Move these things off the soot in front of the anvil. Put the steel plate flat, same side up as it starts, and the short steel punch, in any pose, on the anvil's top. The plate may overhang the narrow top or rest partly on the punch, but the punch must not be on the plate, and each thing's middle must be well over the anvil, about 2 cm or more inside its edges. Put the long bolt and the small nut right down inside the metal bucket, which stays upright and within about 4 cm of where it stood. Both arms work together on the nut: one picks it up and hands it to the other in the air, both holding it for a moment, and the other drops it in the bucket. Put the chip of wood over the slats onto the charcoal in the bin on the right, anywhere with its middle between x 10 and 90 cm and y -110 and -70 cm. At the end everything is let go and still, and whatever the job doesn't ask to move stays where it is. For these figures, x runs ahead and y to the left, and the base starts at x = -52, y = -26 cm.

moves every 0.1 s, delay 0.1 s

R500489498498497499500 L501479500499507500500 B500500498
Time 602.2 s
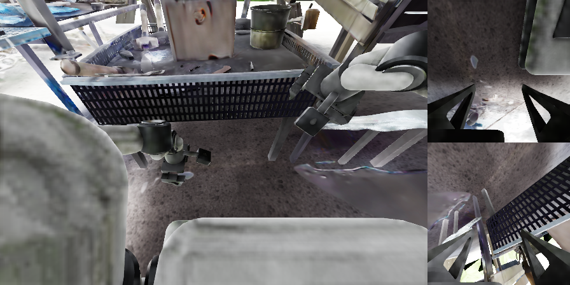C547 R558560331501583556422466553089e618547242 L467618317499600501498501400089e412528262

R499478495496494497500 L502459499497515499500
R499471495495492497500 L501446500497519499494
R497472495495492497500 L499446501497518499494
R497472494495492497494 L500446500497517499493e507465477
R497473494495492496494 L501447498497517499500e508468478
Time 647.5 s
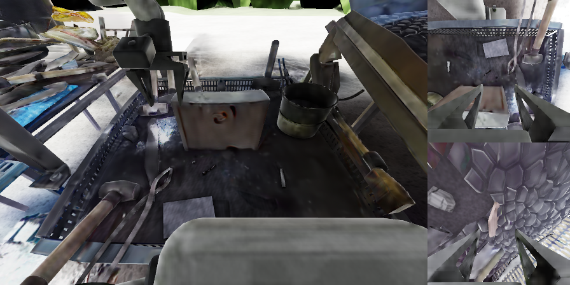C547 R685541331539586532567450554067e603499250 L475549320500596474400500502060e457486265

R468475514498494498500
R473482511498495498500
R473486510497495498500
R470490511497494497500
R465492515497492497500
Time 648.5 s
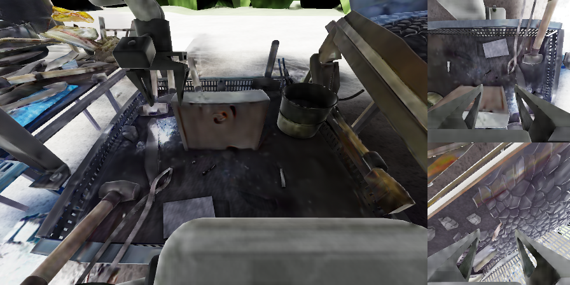C547 R656534343536588530552454572067e597492247 L475549320500596474400500502060e457486265

R478493509498495497495
R474495509497494497495
R466495513496493497500
R462497513496491497500
R464499511495490497500
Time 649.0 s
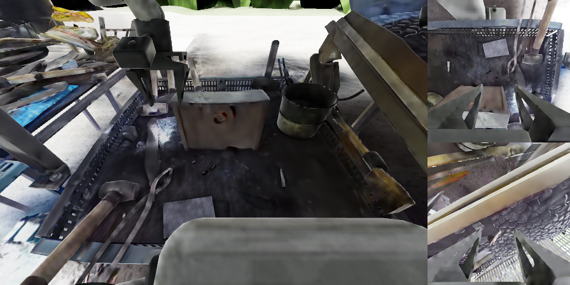C547 R641534349536589529542457580062e594490248 L475549320500596474400500502060e457486265

R472499507496491497500
R472503505495489497500
R469508502494486496500
R477506501495490497500
R478508499495489497494
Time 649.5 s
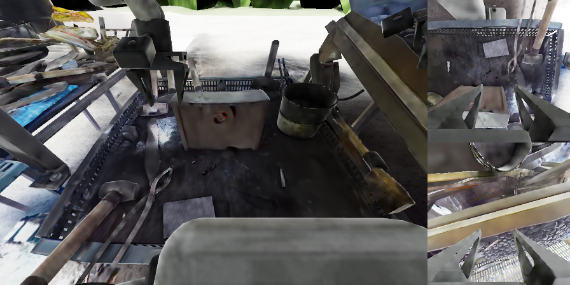C547 R627538351534590527524464590062e592489248 L475549320500596474400500502060e457486265

R476512497494486496494
R481510497496489497500
R482509497496490498500e506502495
R479512496495486497500e506502495
R482511497496489498500
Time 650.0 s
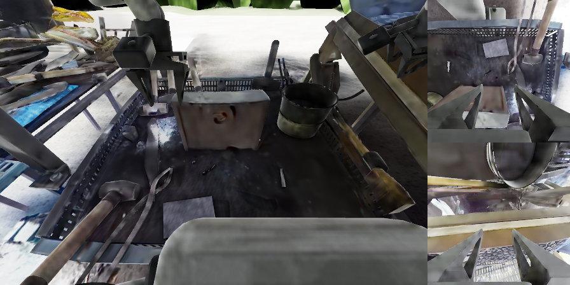C547 R616544349532591526503472596056e592489247 L475549320500596474400500502060e457486265

R483513496495490497500
R478513497495486497500
R481511498496488498500
R481510499497489498494
R478514498495486497494
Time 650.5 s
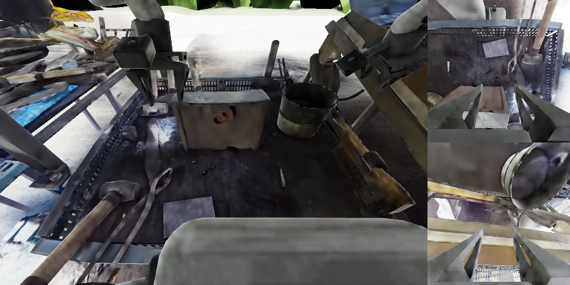C547 R607552347530593522485481597053e593489247 L475549320500596474400500502060e457486265

R481512498496488497500e504502502
R480510499497488497500e504502502
R477515497495486498500
R483513497496489499500
R482513498496489498495
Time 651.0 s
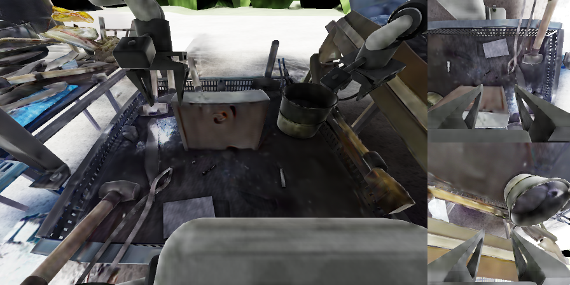C547 R596560346528594520463491592049e593490248 L475549320500596474400500502060e457486265

R477516497495485498495
R481513497496488498500
R483514496496488498500
R480518494495485498500
R476525488494481498500
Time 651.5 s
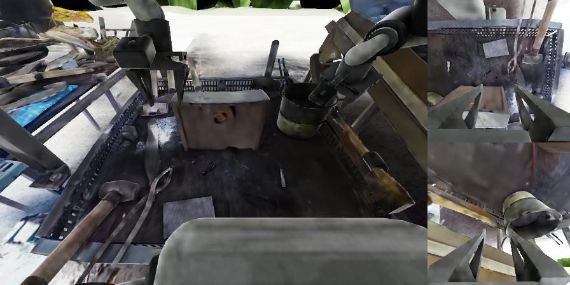C547 R587568344526595518443500582044e593490251 L475549320500596474400500502060e457486265

R477527485494481498500
R481525484494482499500e506505504
R483526484494481499500e507506505
R490516489497488500500
R491515489497489500500
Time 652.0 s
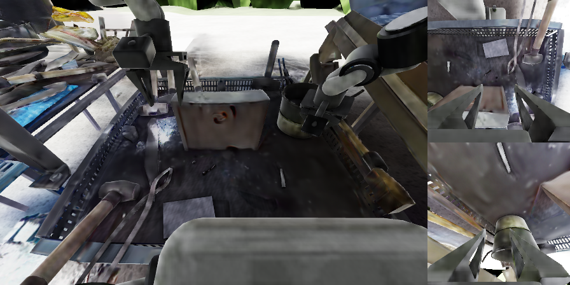C547 R578581336523596515421510561044e594492254 L475549320500596474400500502060e457486265

R488520486496485499500
R489516488497489499500
R489517488496488499500
R487520487496484499500e505506508
R489517488496488500500e507507506
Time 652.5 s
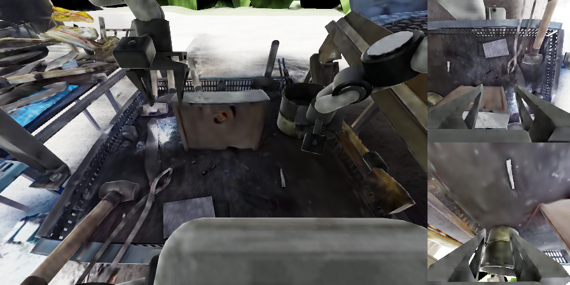C547 R573590330523596514410515541044e595493256 L475549320500596474400500502060e457486265

R488519487496490501500
R490521489497488500500
R488518489497490500500
R489523487497491500500
R490525490498491500500
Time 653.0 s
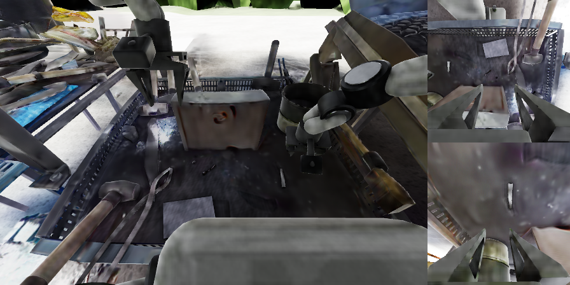C547 R568600324520597512404517524044e596497261 L475549320500596474400500502060e457486265

R490526489498492500500e505512514
R491521492499495500500e507512512
R493517495500497500500
R497514497
R496511498500498500500
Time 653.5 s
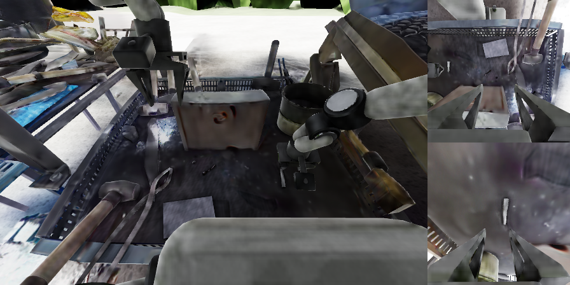C547 R564611319519598511403517516044e598501266 L475549320500596474400500502060e457486265

R497510497
R497508499e505508504
R498506500501498500500e506508503
R498506499
R499505501
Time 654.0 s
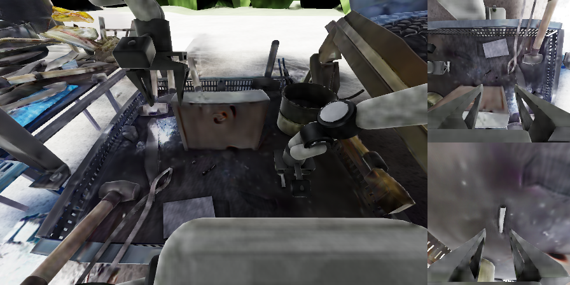C547 R563616317519598510402517513044e598504269 L475549320500596474400500502060e457486265

R498505500
R498502501
hold
hold
hold
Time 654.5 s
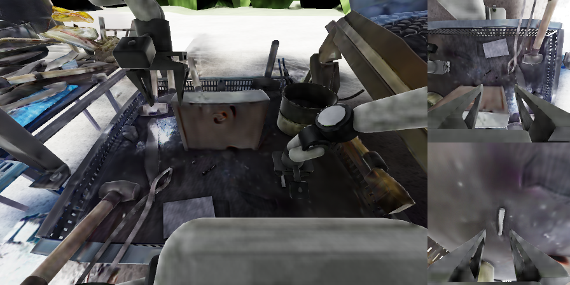C547 R562618317518598510402517513044e599505269 L475549320500596474400500502060e457486265

R500499502
hold
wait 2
R500502500
R499505500
R499506500
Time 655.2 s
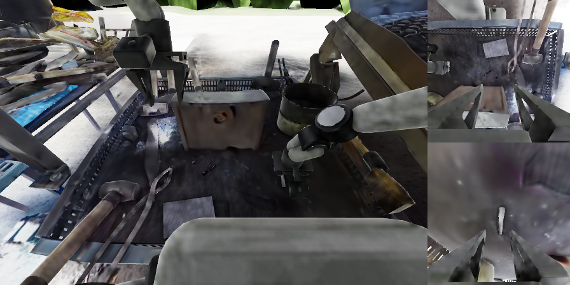C547 R562618318519598511402517513044e599506270 L475549320500596474400500502060e457486265

R500507500500502500500
R501507501
R501506500e505508502
R502506501e506509502
R502506501
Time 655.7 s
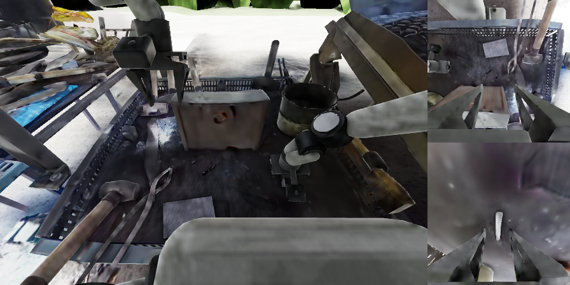C547 R562622318519598511402517514044e599508272 L475549320500596474400500502060e457486265

R501507499
R501507501
R501507501
R501507501
R502507502
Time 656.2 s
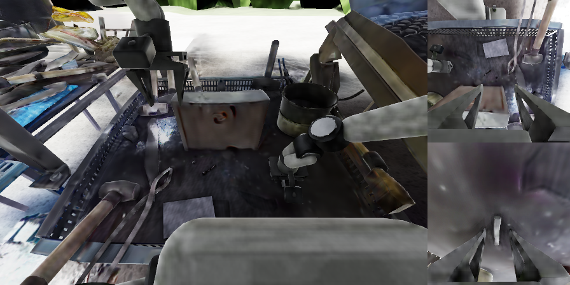C547 R562625318519598511403517514044e600510273 L475549320500596474400500502060e457486265

R502507501
R500500500
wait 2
R501499500
R501498499
R501498500
R501499499500500500460
R501499499500500500460
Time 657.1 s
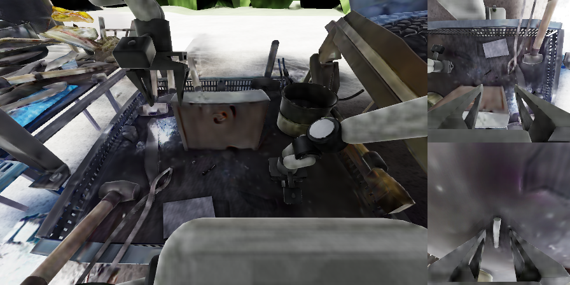C547 R562625317519597511403518514030e600511274 L475549320500596474400500502060e457486265

R500499499500500500471
R501499500500500500490
R501499500500500500490
R501499500500500500490
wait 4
R498478503
R496457506500500502490
R490445508
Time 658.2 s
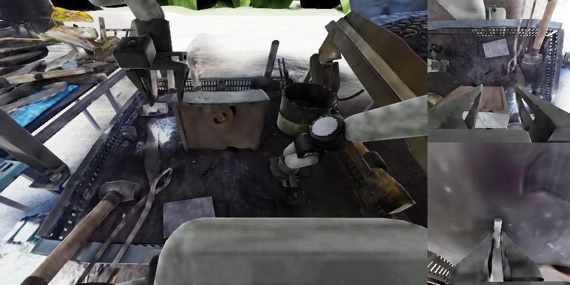C547 R561618317518598510402516513011e600508270 L475549320500596474400500502060e457486265

R487446507501501502490
R481450501500501503490
R480450501
R478450501501500502490
R477450500501500503491
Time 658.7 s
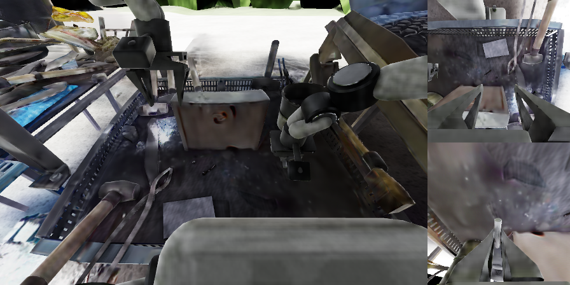C547 R552593320514598511402512515011e599498261 L475549320500596474400500502060e457486265

R477453504
R477455509501500502490
R476460517500500503491
R477463522500500503491
R476468529
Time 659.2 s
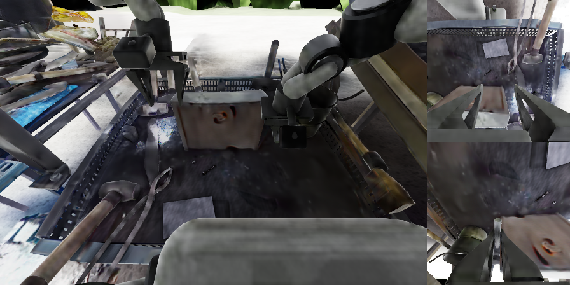C547 R541571326509599513402506516011e594493261 L475549320500596474400500502060e457486265

R475472533499500502491e479495526
R479481533499500503491
R484487531
R487491525499499502491
R489495527
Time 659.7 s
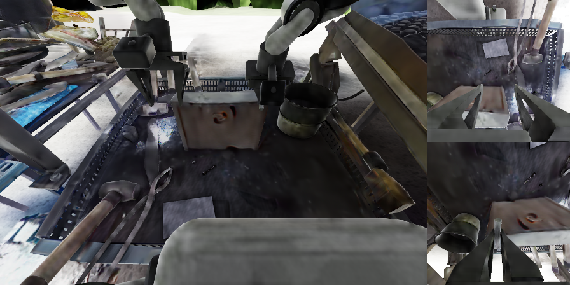C547 R532560343505599515401503516011e587493272 L475549320500596474400500502060e457486265

R490497529498500502491
R491499528
R494502514
R496504511499499501491
R498505513
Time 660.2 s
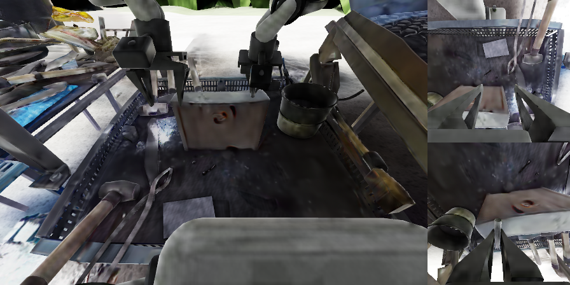C547 R530559354503599514401501516011e582497281 L475549320500596474400500502060e457486265

R500506515
R499506511
R497504509
R498503507
R499503507
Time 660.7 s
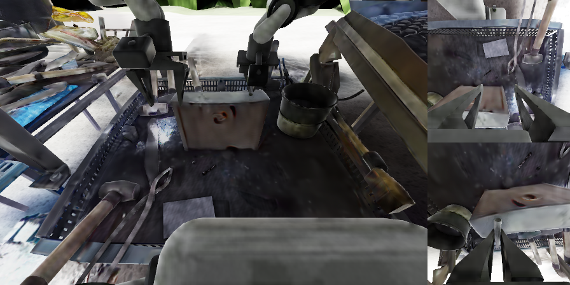C547 R530562360502599514401500517011e580500285 L475549320500596474400500502060e457486265

R499502507
R499503507500500501491
R499502505
R499501503
R498500501
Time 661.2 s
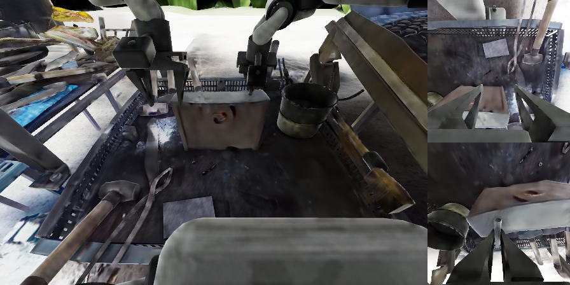C547 R530563362502599514402500517011e579502287 L475549320500596474400500502060e457486265

R497500500
R498500500
R498500500
R498499500
hold
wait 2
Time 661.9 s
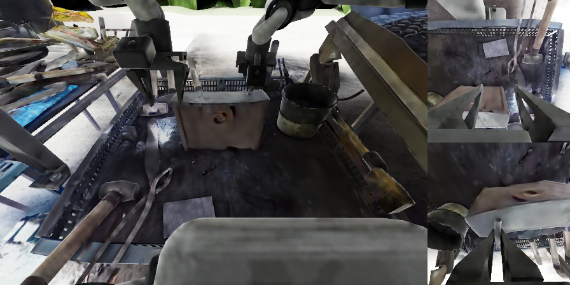C547 R530563362502599514401499517011e579502287 L475549320500596474400500502060e457486265

hold
R500502501
R500504501
R500505501
R500505501
R500506501
R500507500
R501508500
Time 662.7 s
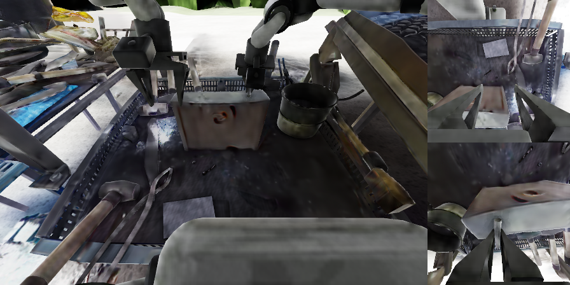C547 R529565363501599514401499516011e579503288 L475549320500596474400500502060e457486265

R501509500
R501509499
R501509499
R501508499
R501509499
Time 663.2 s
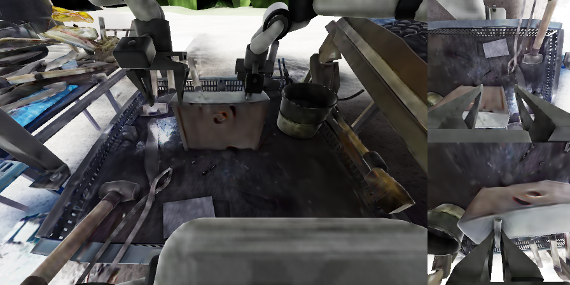C547 R529568363501599514401498516011e580504288 L475549320500596474400500502060e457486265

R500500500500500500491
R500500500
hold
R500502499
R500501499500500500521
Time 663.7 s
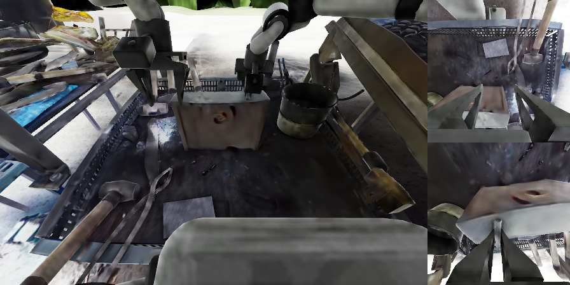C547 R529568364500599515401498516011e580504288 L475549320500596474400500502060e457486265

R500501499500500500521
R501500499500500500517
hold
hold
hold
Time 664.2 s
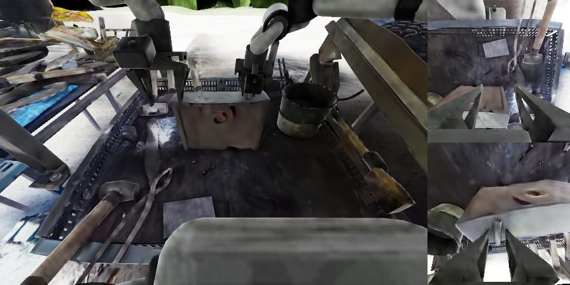C547 R529568363500599515401498516029e581502286 L475549320500596474400500502060e457486265

R501487487500505500500
R502474474500509500500
R503475466501510500500
R504482467502511500500
R505493470500509500500
R499502473500510502505
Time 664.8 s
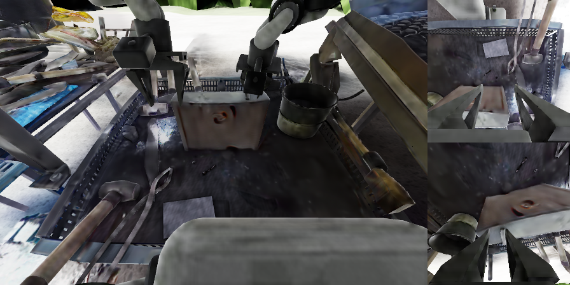C547 R530562348503599513405499530029e584495276 L475549320500596474400500502060e457486265

R494508472501512502505
R494508477501508501500
R489512485501508501500
R486520489501511501500
R485523486499509501500
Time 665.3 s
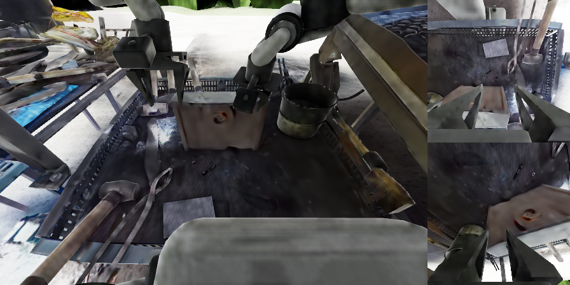C547 R526569339504599515412496548033e585492270 L475549320500596474400500502060e457486265

R481524489499507501500
R481526495501508501500e481499512
R479531493500508500500e478501516
R484520493499505500500
R483518495500505501500
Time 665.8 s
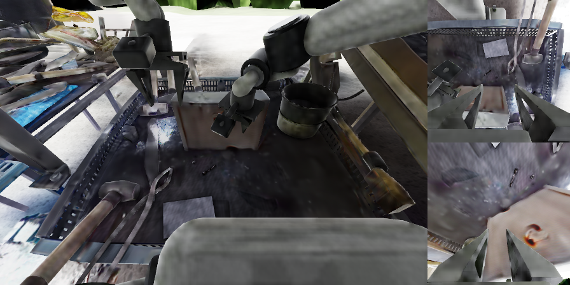C547 R518582335505599514418496558033e578493276 L475549320500596474400500502060e457486265

R483525496500508501500
R478533492499508500500
R485523492498505500500
R486522494499505500500
R485526496500508501500
